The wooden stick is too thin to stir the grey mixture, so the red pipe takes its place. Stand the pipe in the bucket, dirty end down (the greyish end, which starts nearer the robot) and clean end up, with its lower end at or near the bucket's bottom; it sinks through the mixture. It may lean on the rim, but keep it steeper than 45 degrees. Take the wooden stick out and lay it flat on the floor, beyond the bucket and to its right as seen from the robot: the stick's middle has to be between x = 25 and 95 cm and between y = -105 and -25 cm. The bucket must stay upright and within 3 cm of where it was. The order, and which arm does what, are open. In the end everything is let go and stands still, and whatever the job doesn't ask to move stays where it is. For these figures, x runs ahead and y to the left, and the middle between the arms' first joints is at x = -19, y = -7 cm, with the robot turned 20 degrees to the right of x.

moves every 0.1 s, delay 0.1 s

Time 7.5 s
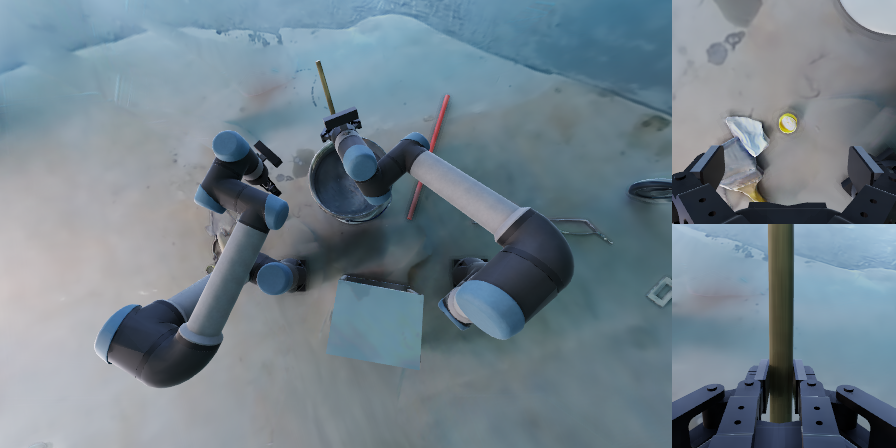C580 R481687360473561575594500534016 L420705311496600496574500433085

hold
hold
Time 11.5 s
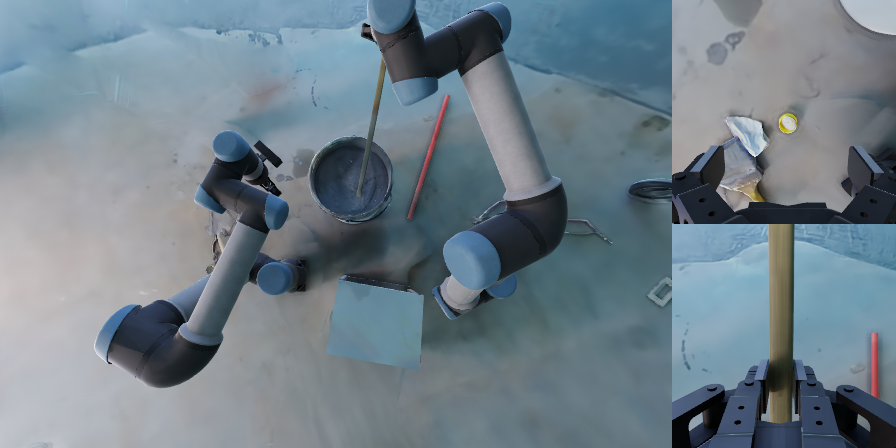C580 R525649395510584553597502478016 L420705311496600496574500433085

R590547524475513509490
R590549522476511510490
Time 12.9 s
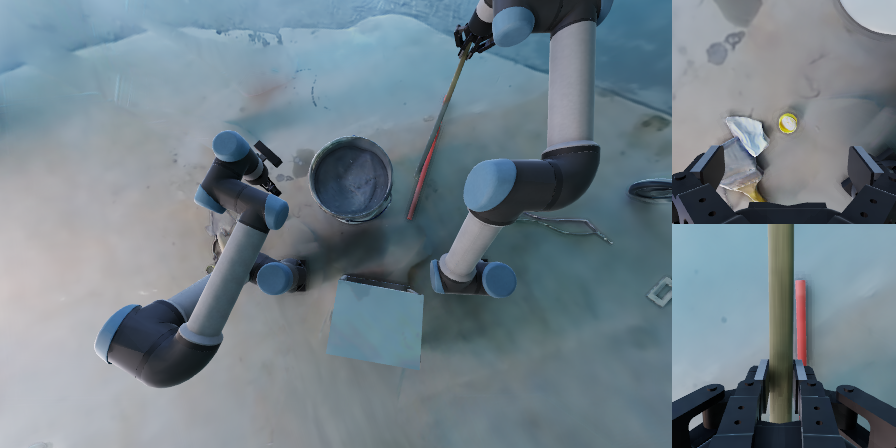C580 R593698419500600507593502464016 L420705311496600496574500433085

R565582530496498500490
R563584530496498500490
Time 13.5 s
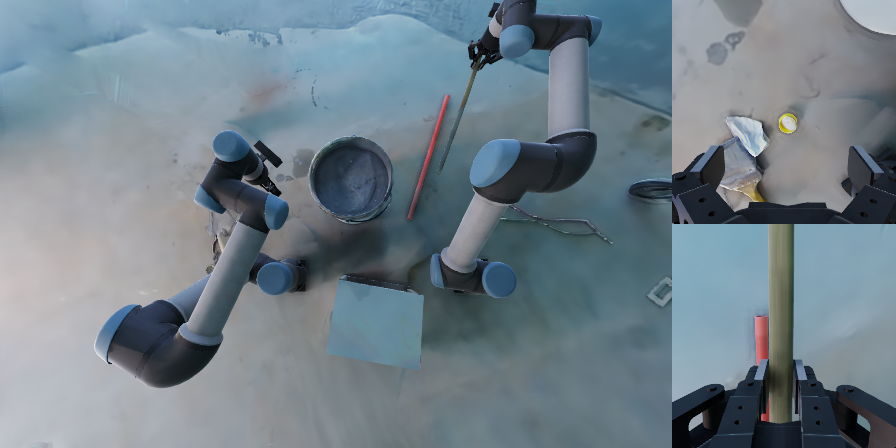C580 R615727431500600503594501466016 L420705311496600496574500433085

R548589523498498499490
R542588520
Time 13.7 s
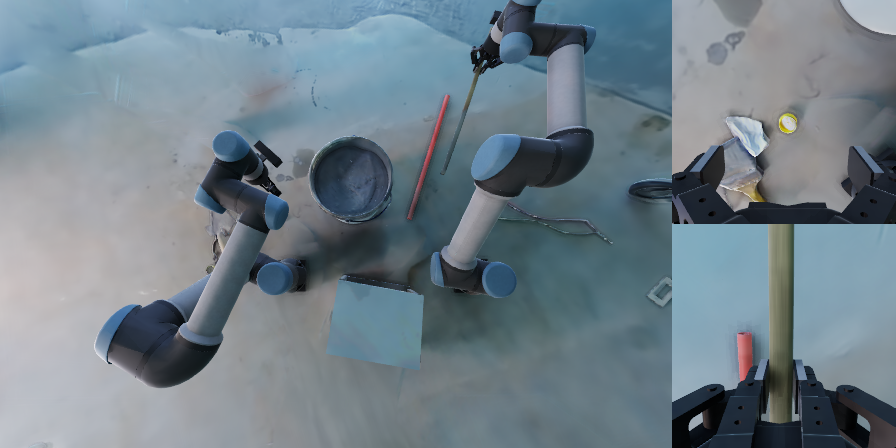C580 R621737434500600503594501467016 L420705311496600496574500433085

R533583515
R526579512
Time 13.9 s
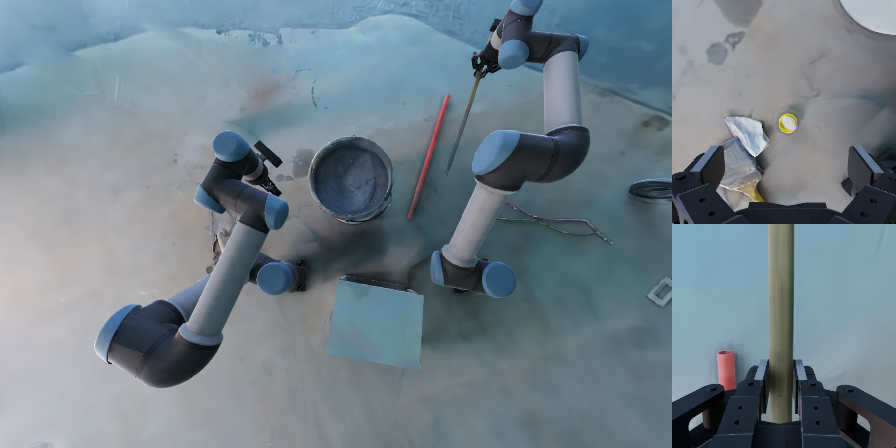C580 R626747437501600502595500468016 L420705311496600496574500433085

R518572508
R513566504
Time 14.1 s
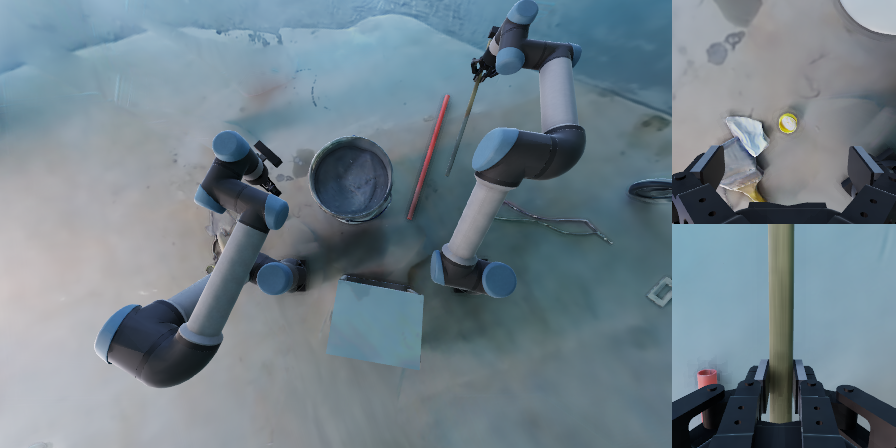C580 R629756439501600502595500468016 L420705311496600496574500433085

R508557501
R504550499
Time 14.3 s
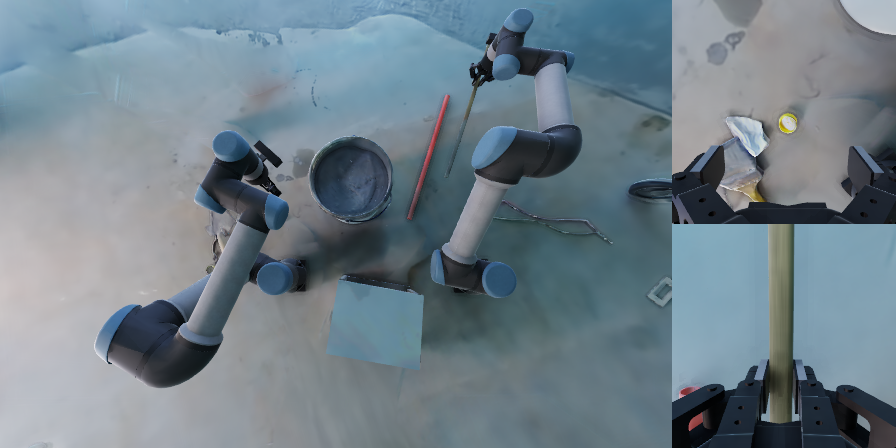C580 R630763439501600502595500468016 L420705311496600496574500433085

R502541498
R501533498
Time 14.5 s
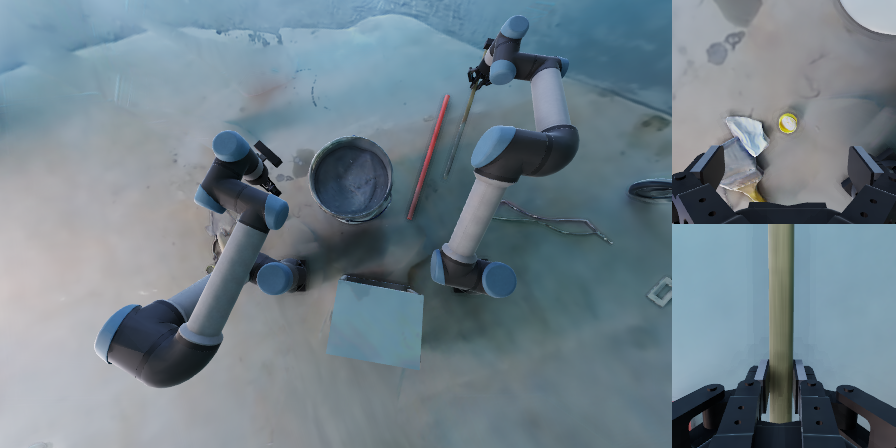C580 R631768440501600502595500468016 L420705311496600496574500433085

R501524498
R501516498
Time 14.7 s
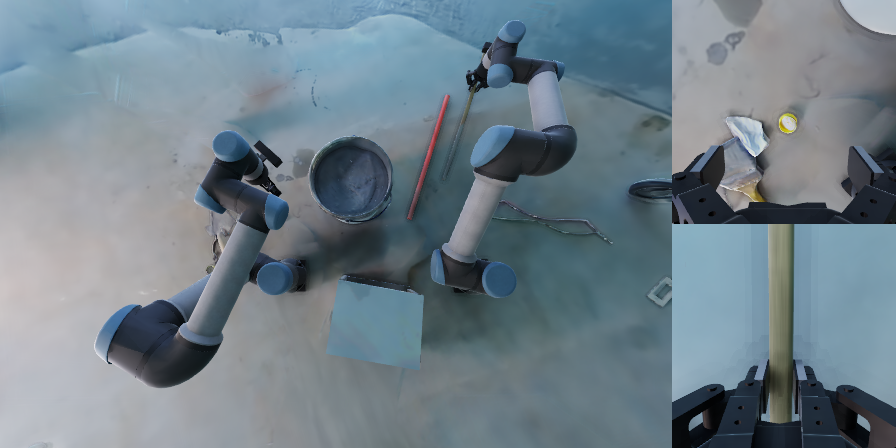C580 R631771440501600502595500468016 L420705311496600496574500433085

R500511497499500500540
R500508497499500500540
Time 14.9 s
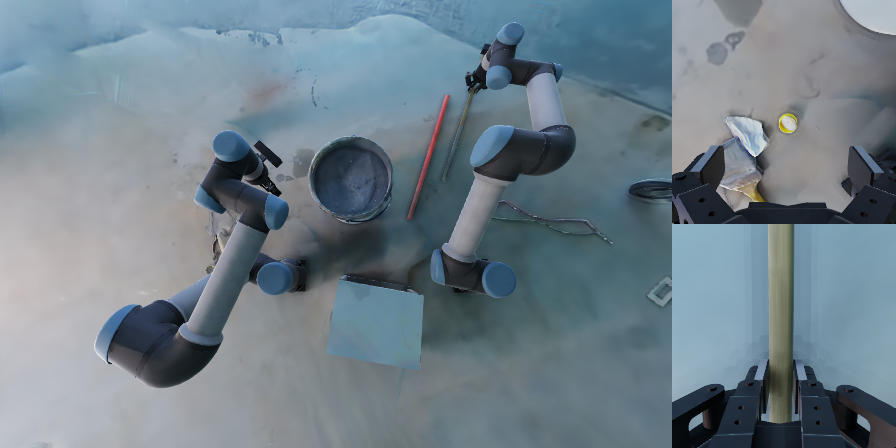C580 R631773440501600502595500468016 L420705311496600496574500433085

R500506497499500500540
R500506497499500500540
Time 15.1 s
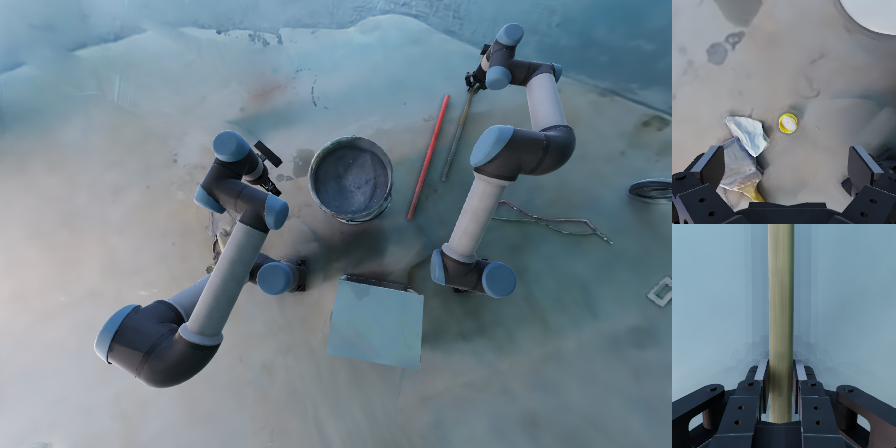C580 R631773440501600502595500468025 L420705311496600496574500433085

R500505498499500500535
R500504498500500500520
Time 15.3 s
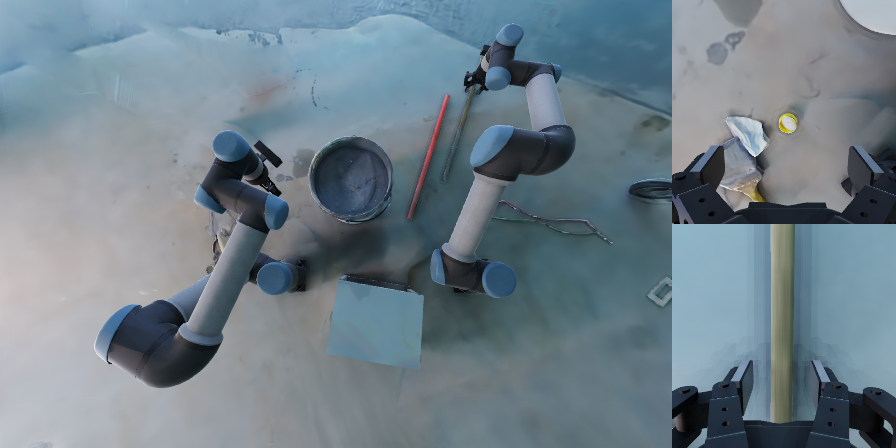C580 R631774439501600502595500468055 L420705311496600496574500433085

R500502499500500500505
hold
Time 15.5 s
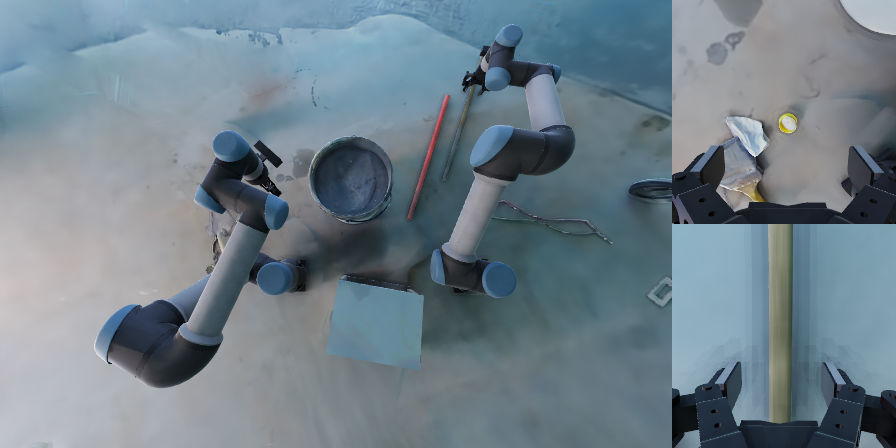C580 R631774439501600502595500468059 L420705311496600496574500433085

hold
hold
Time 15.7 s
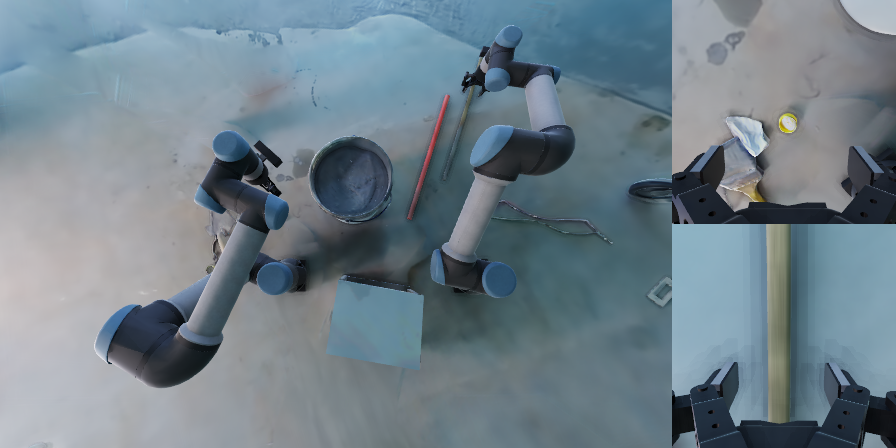C580 R631775439501600502595500468060 L420705311496600496574500433085

R500498501
R500498501
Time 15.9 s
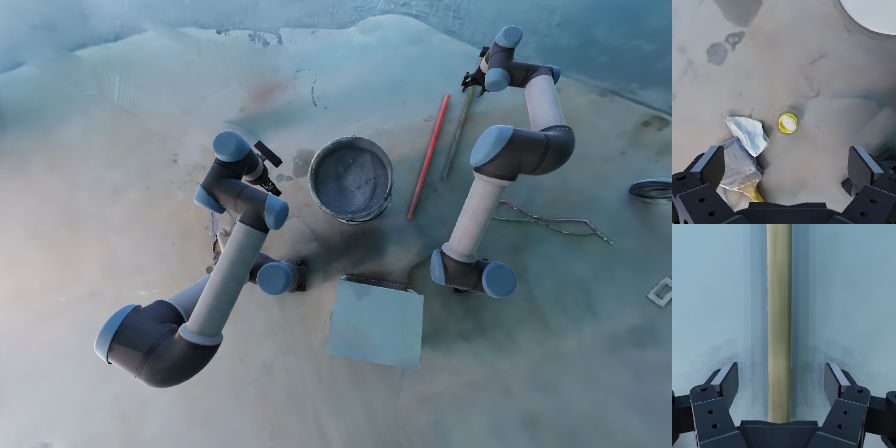C580 R631775439501600502595500468060 L420705311496600496574500433085

R500498501
R500498501
R500498501
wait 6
R499490499
R499481499
R493465495
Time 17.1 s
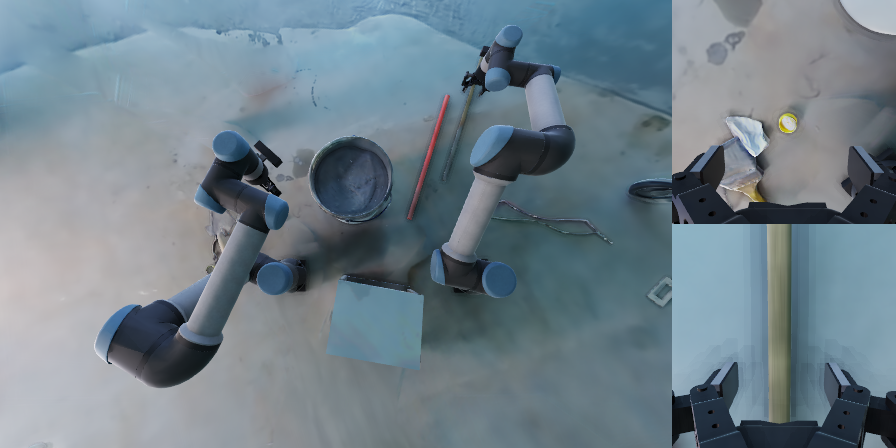C580 R631774439501600502595500468060 L420705311496600496574500433085

R488452491
R474443480
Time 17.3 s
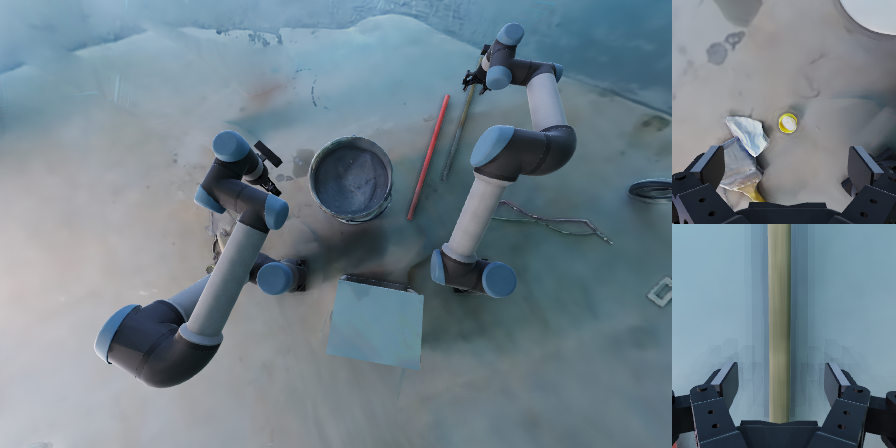C580 R630769438501600502595500468060 L420705311496600496574500433085

R461438471
R447444459499500500500
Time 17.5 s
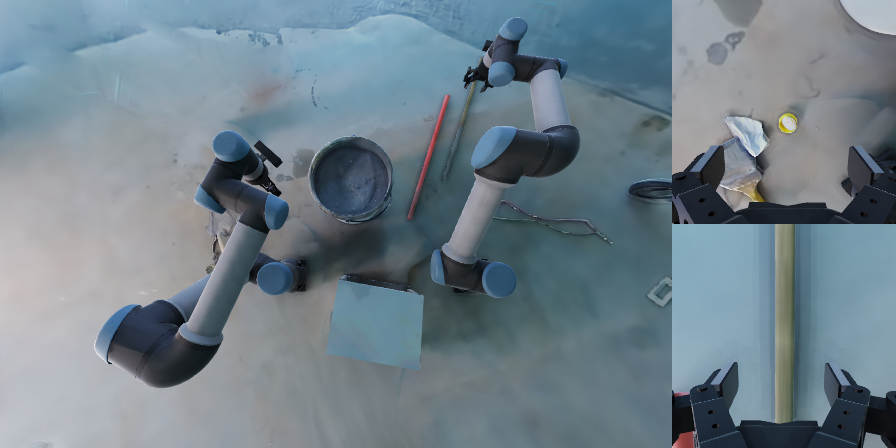C580 R628762436501600502595500468060 L420705311496600496574500433085

R437452451
R431465445
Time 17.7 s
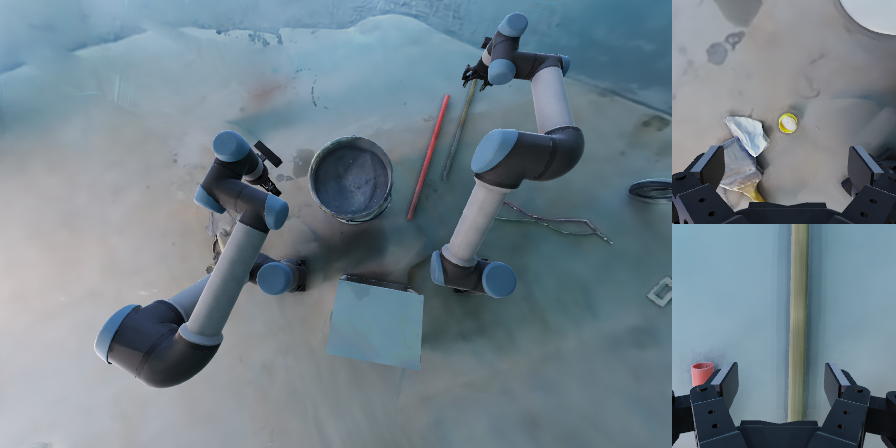C580 R621755431501600502595500468060 L420705311496600496574500433085

R429475443498499500500
R433486446
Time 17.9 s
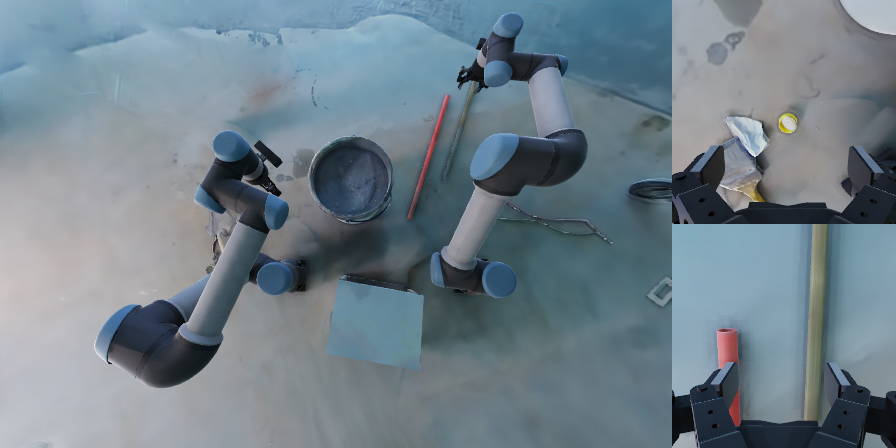C580 R613751425501600501595500468060 L420705311496600496574500433085

R439494450
R450499459
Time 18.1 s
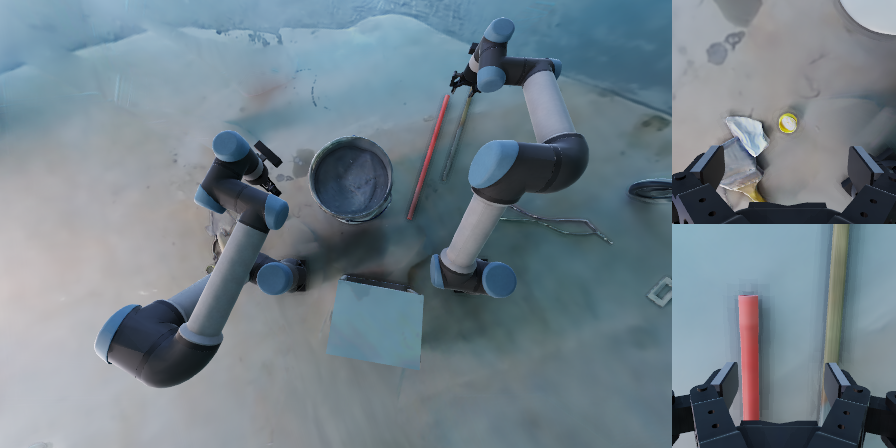C580 R605750418501600500595499469060 L420705311496600496574500433085

R459502466
R472503476
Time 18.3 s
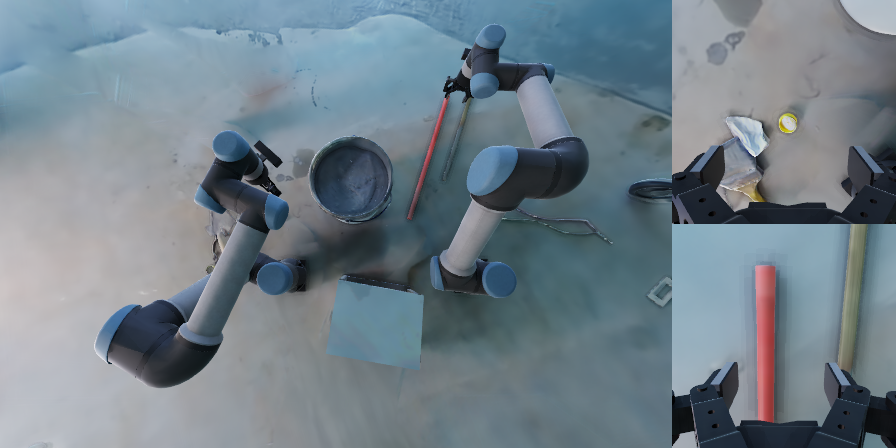C580 R599750413501600500595499469060 L420705311496600496574500433085

R482502485
R490501491
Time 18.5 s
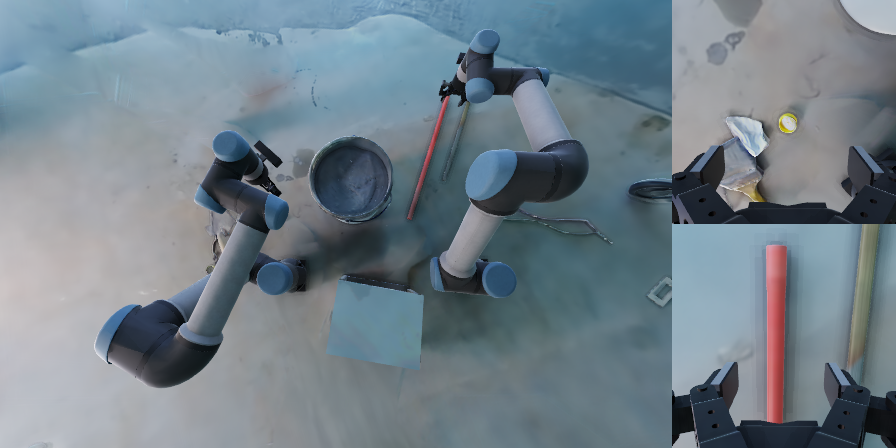C580 R596750411501600500595499469060 L420705311496600496574500433085

R495501495
R497500497
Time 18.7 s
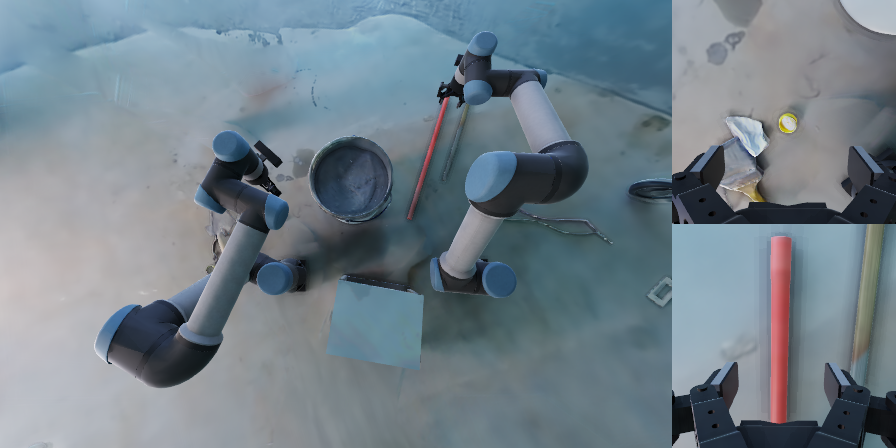C580 R595750410501600500595499469060 L420705311496600496574500433085

R498500497
R499500498
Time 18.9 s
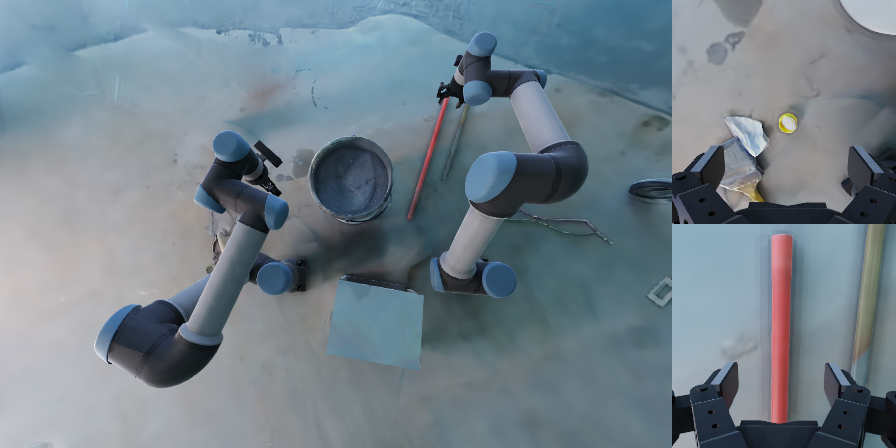C580 R595750410501600500595499469060 L420705311496600496574500433085

hold
hold
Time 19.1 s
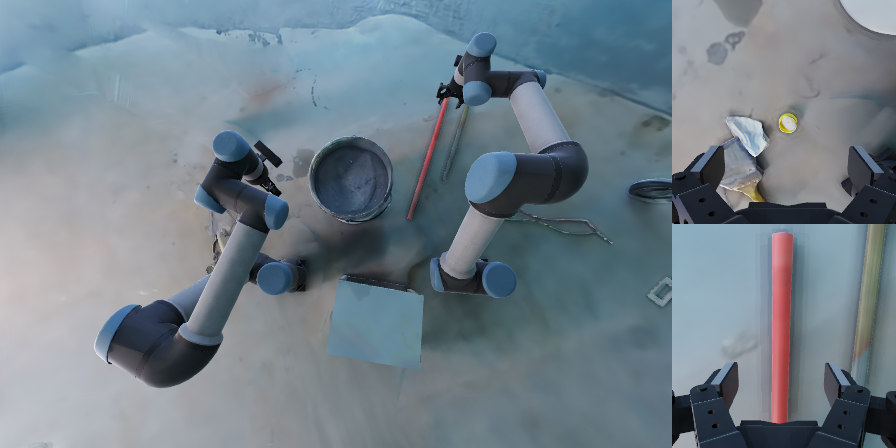C580 R595750410501600500595499469060 L420705311496600496574500433085

hold
hold
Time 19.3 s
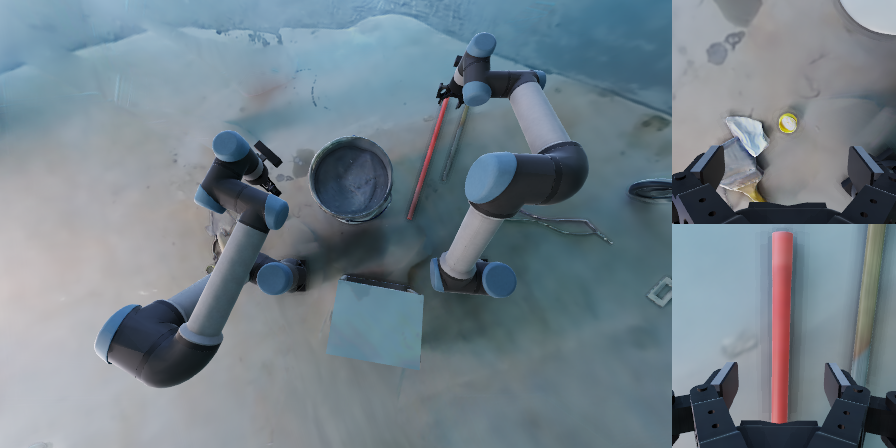C580 R595750409501600500595499469060 L420705311496600496574500433085

hold
R497507494
R495515487
R492530479
R491543474
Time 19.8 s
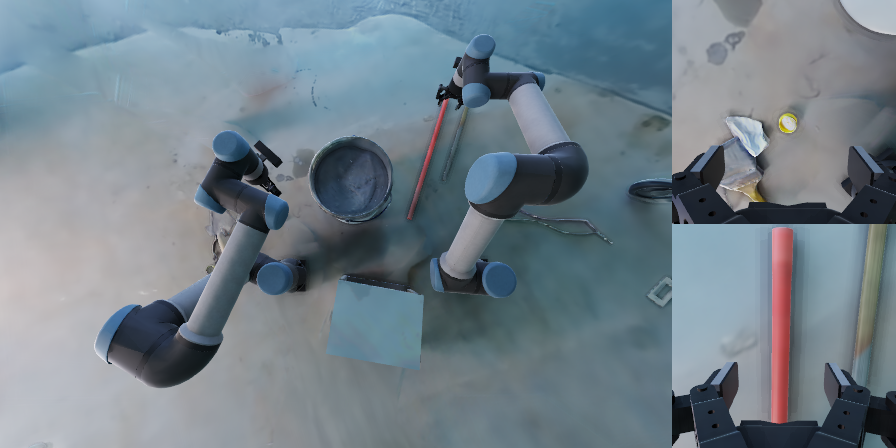C580 R594752408501600500595499469060 L420705311496600496574500433085

R492551477
R493555481
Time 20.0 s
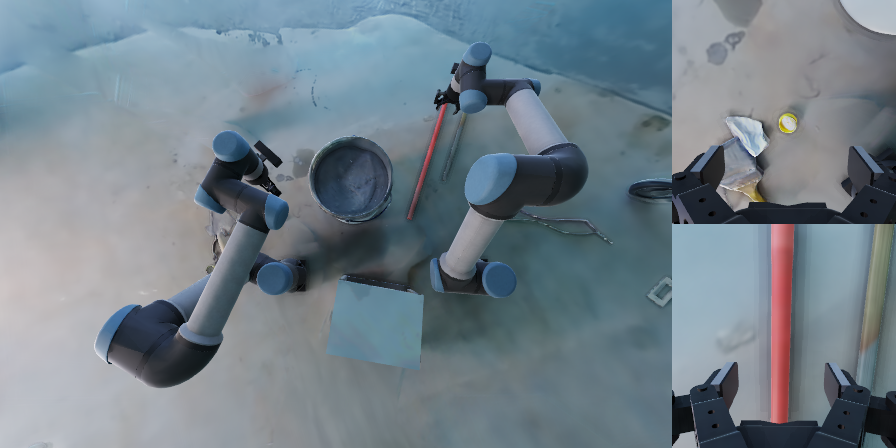C580 R593758404501600500595499469060 L420705311496600496574500433085

R495551487
R497549491
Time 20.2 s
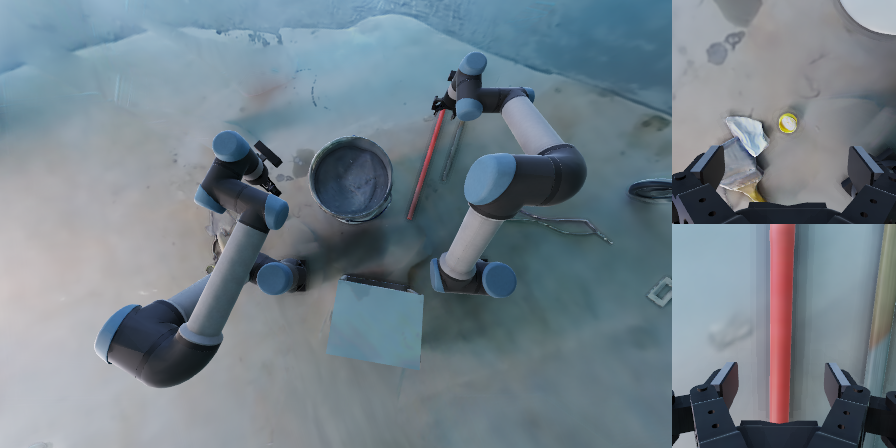C580 R593764402501600500595499469060 L420705311496600496574500433085

R498541494
R499533496
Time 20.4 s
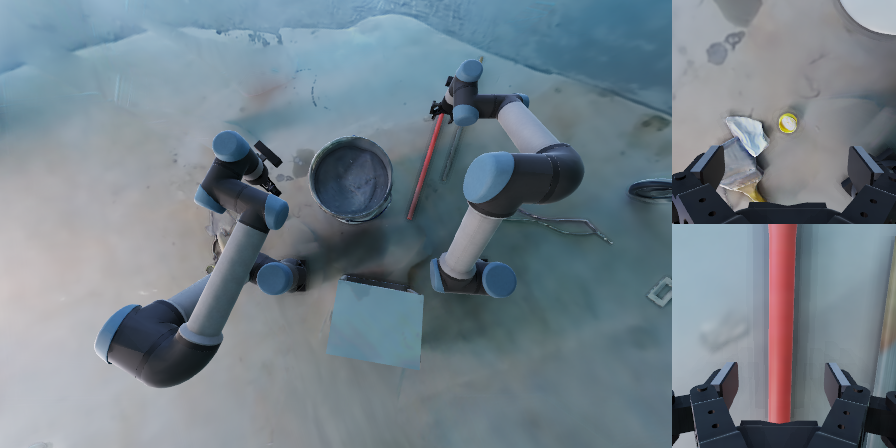C580 R592769402501600501595499469060 L420705311496600496574500433085

R499524497499500501460
R500517498499500501460
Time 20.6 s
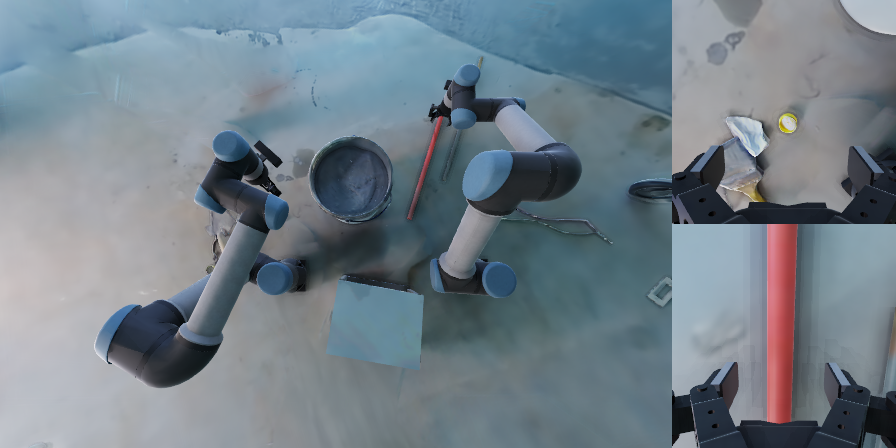C580 R592772401501600501595499469060 L420705311496600496574500433085

R500512498499500501460
R500509499
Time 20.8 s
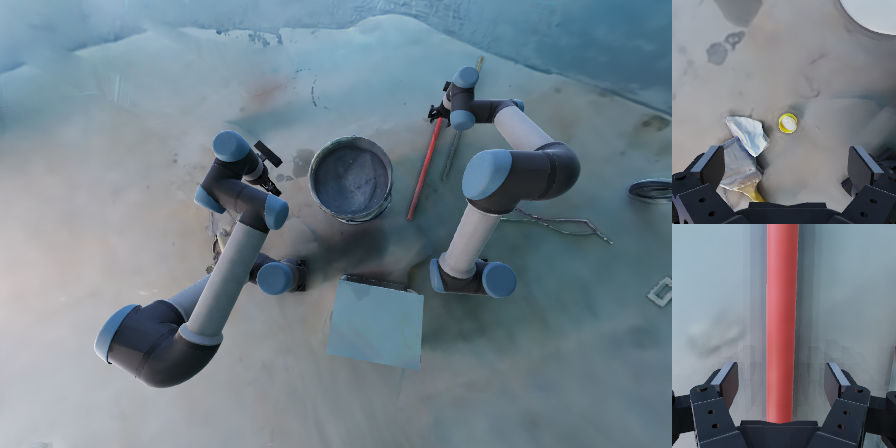C580 R592773401501600501595500469047 L420705311496600496574500433085

R500507499499500500460
R500506499499500500469
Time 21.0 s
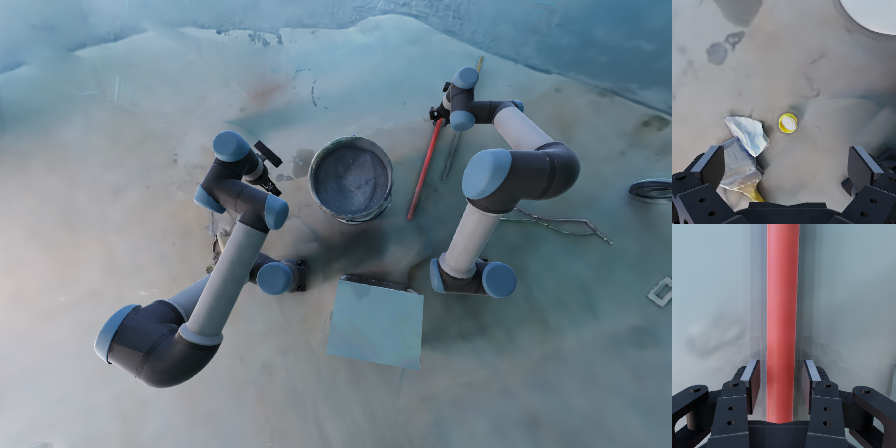C580 R592774401500600501595500469021 L420705311496600496574500433085

R500503499499500500479
R500503499499501500479
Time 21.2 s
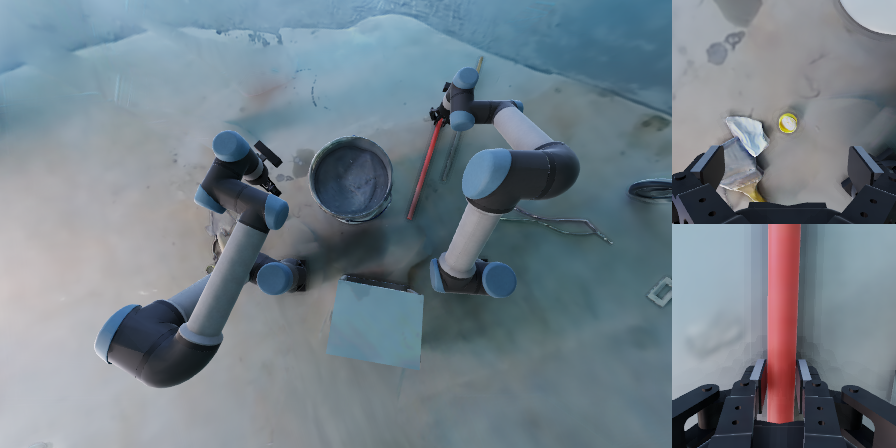C580 R592774401500600501595500469021 L420705311496600496574500433085

R500503499499501500479
R500503499
R500503499
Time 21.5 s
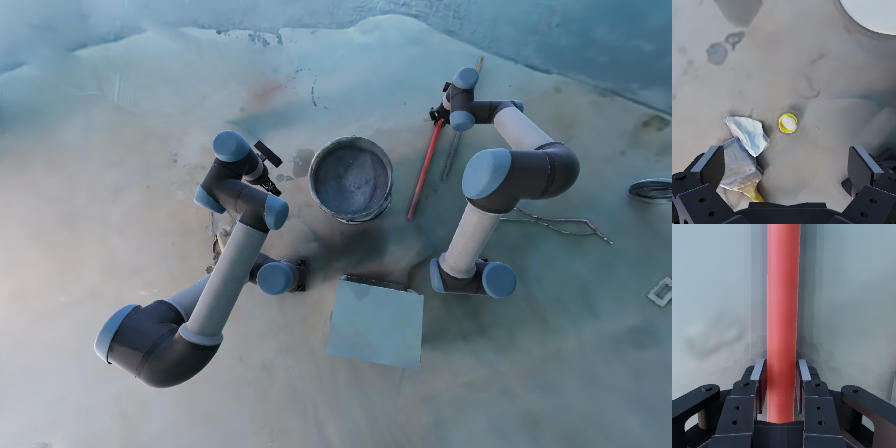C580 R592774401500600500595500469020 L420705311496600496574500433085

R500503499
R500503499
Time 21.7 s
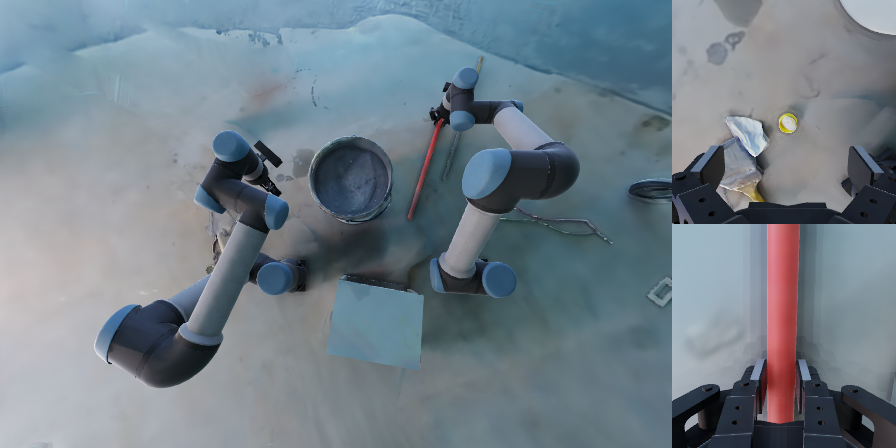C580 R592774401500600500595500468020 L420705311496600496574500433085

R500503499
R500503499
R500503499
R500503499
R500503499
R500503499
R500503499
R500503499
R500503499
R500503499
R500503499
R500503499
R500503499
R500497499
R500491499
R500478499
R500466499
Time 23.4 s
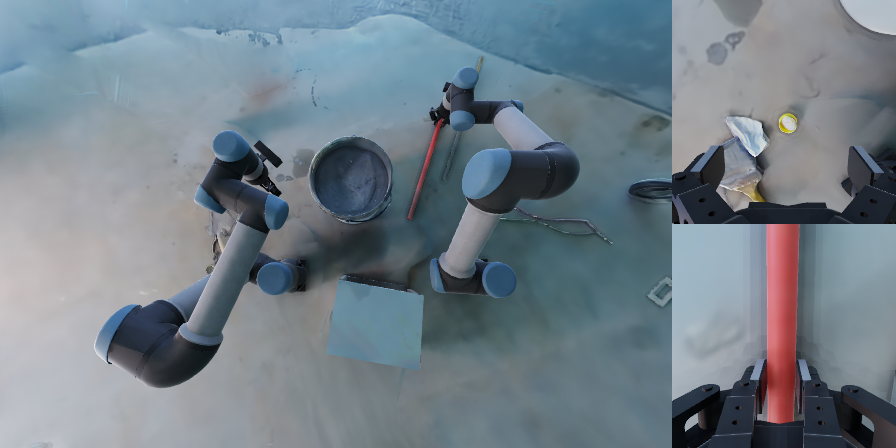C580 R592773401500600500595500468020 L420705311496600496574500433085

R499448501
R499434502
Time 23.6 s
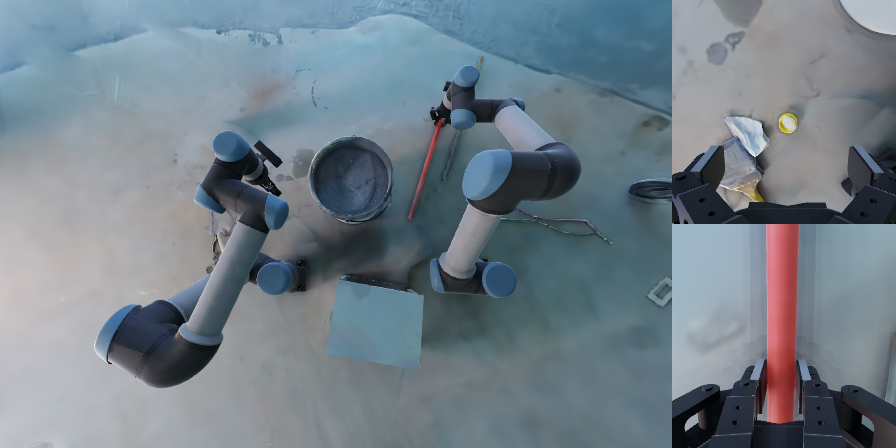C580 R592770400500600499595499468020 L420705311496600496574500433085

R495418502
R491406501
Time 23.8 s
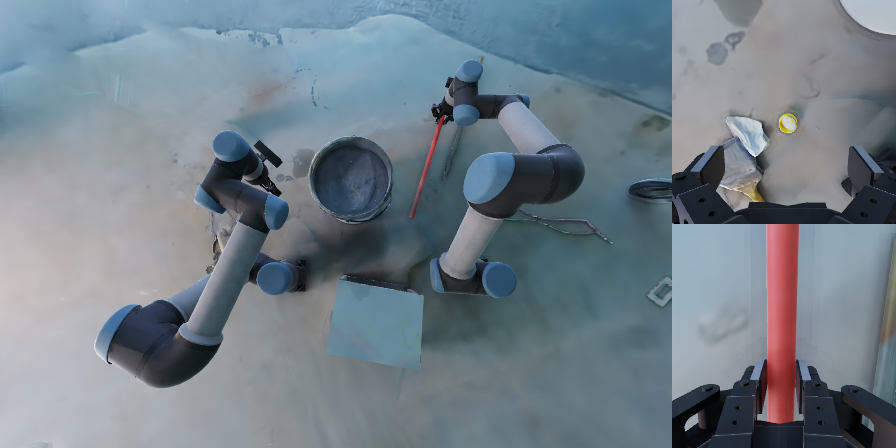C580 R592762400500600499595499468020 L420705311496600496574500433085

R485397500
R481391499
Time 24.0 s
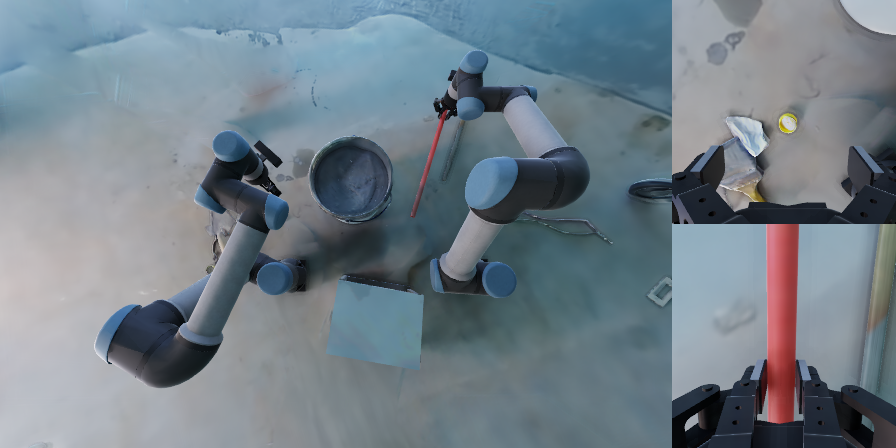C580 R591752401500600499595499468020 L420705311496600496574500433085

R476388497502499500490
R473386496
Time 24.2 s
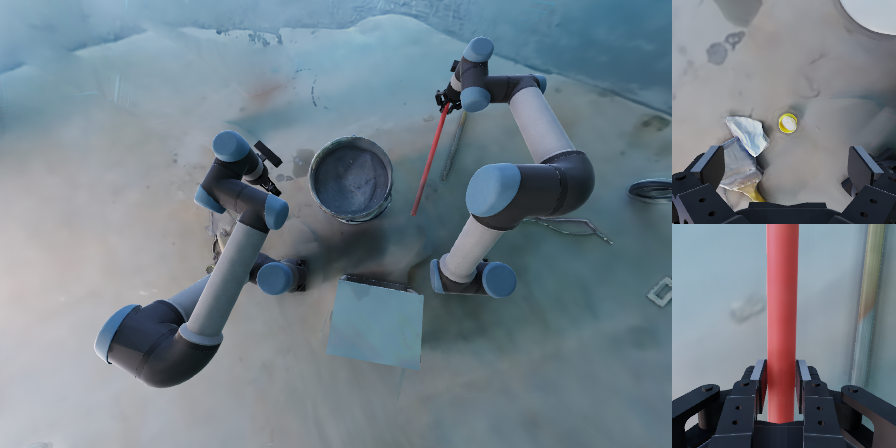C580 R588739400500600499595499468020 L420705311496600496574500433085

R469386495503500499490
R466386495503500499490
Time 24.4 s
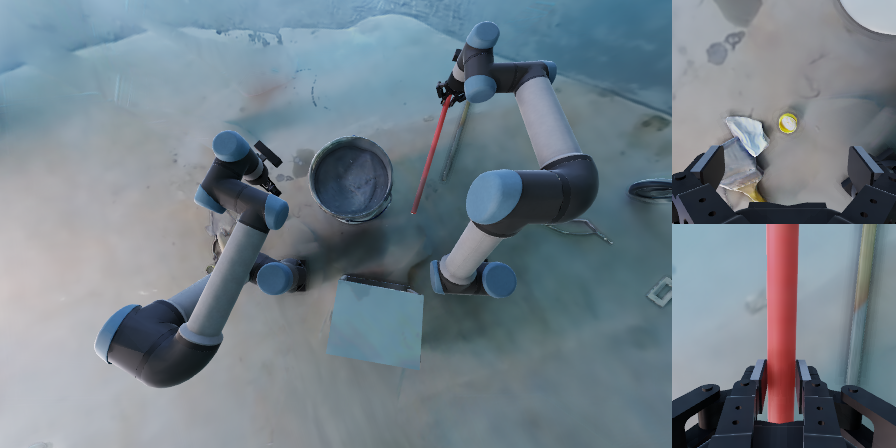C580 R585726400500600499595499469020 L420705311496600496574500433085

R463387494504501499490
R461388494505501498490
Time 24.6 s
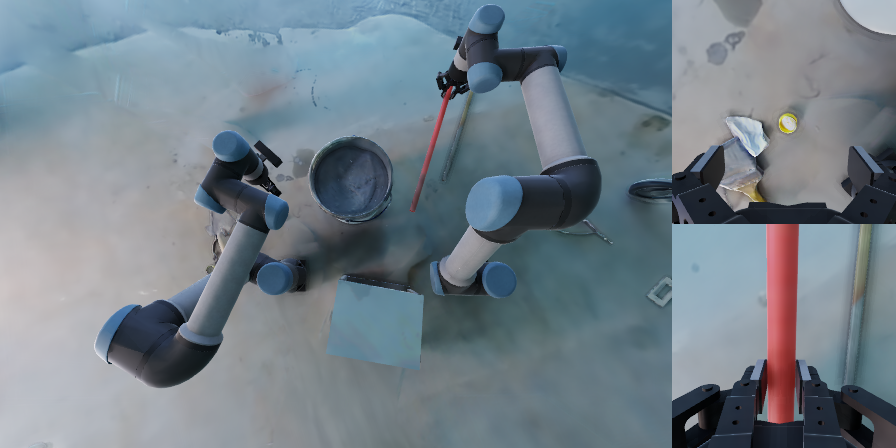C580 R581714399501600500595499468020 L420705311496600496574500433085

R457390493506502498490
R455392493508503497490
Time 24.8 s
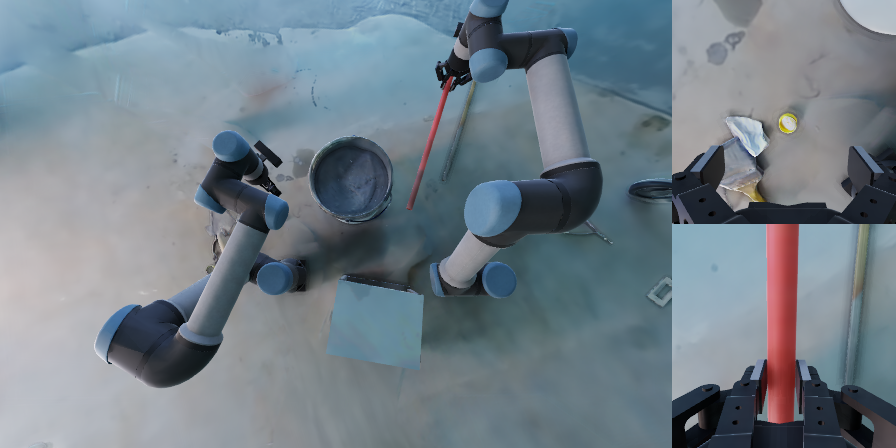C580 R576701399501600502595499468020 L420705311496600496574500433085

R454401493509504497490
R454409493510504496490
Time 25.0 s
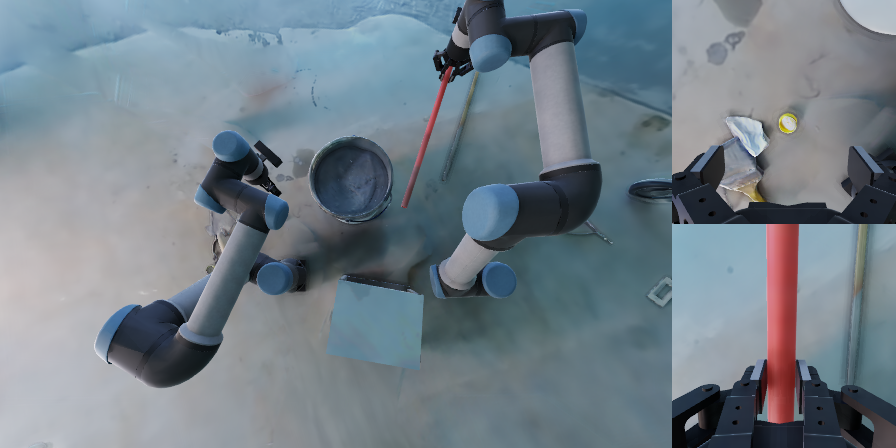C580 R571689398503600505594499467020 L420705311496600496574500433085

R460424493510504496490
R465437493510504497490
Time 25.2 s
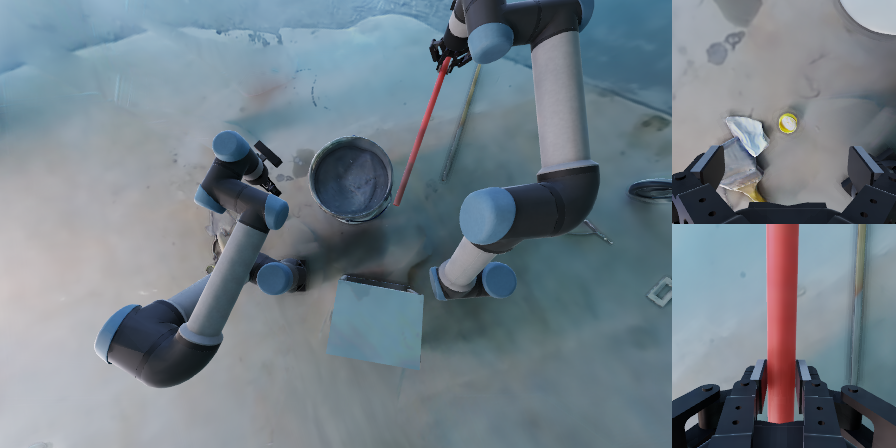C580 R566679398504600509594499465020 L420705311496600496574500433085

R475457495507503498490
R484473497505502498490
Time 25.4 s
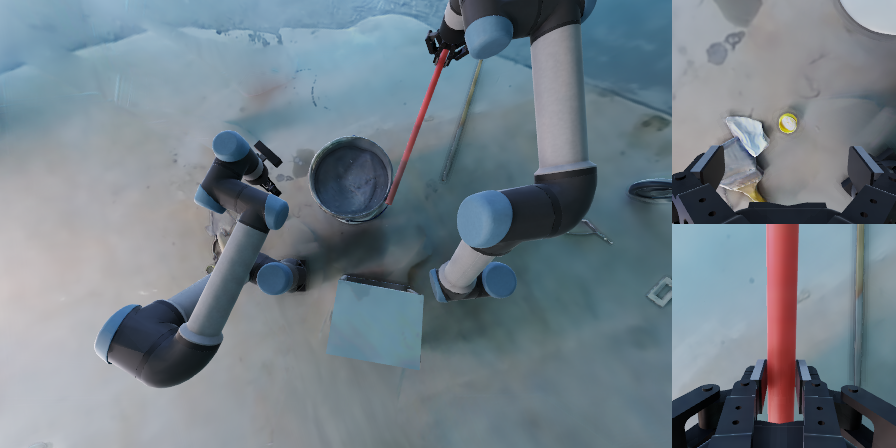C580 R562672397506599512593499463020 L420705311496600496574500433085

R491483498503501499490
R495490498
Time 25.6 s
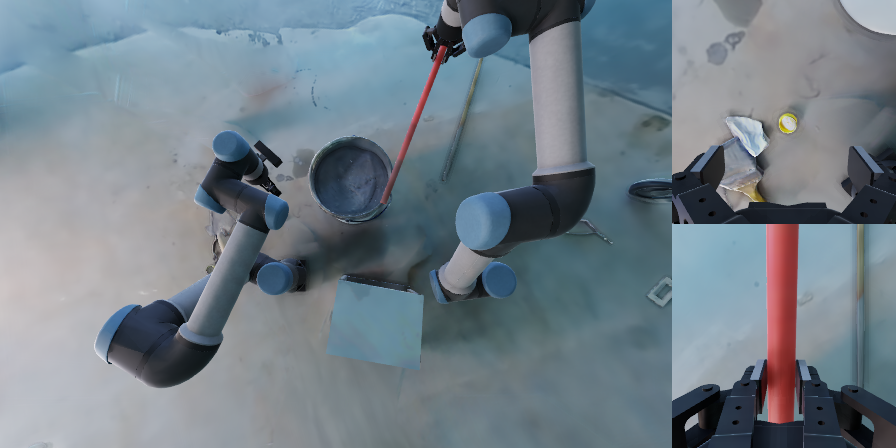C580 R560670396506599514593499463020 L420705311496600496574500433085

R498494499
R499495499
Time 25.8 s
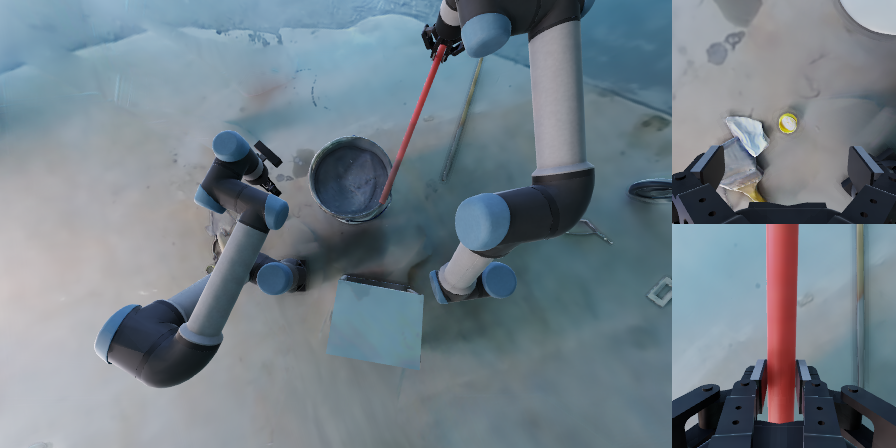C580 R559669396506599514593499463020 L420705311496600496574500433085

R499496499
R500497499
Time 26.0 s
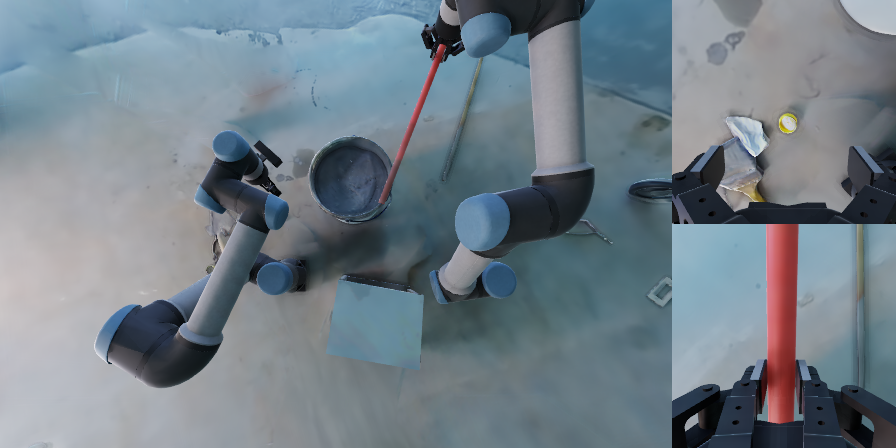C580 R559669396506599515593499463020 L420705311496600496574500433085

hold
hold
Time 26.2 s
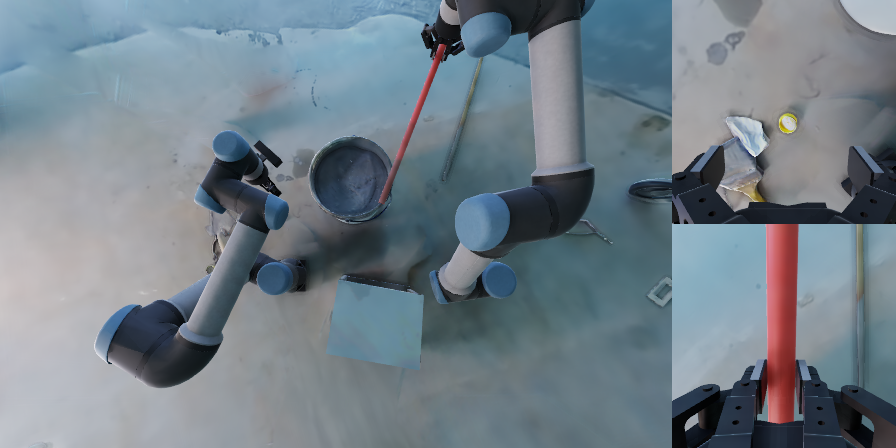C580 R559668396507599515593499463020 L420705311496600496574500433085

hold
R493491499502501499490
R486483497504502498490
R471468494509503496490
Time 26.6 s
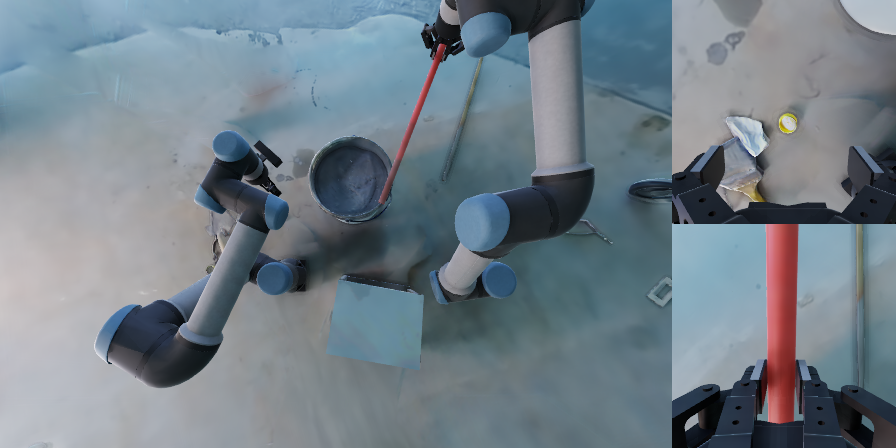C580 R559667396507599515593499462020 L420705311496600496574500433085

R459457491513505494490
R445447484519505491490
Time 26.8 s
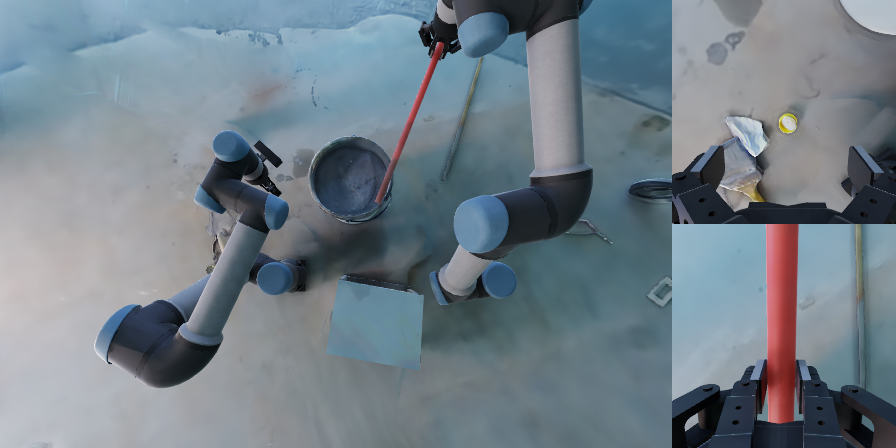C580 R555663395509598519592499461020 L420705311496600496574500433085

R434440477524505489490
R427442466530503487490
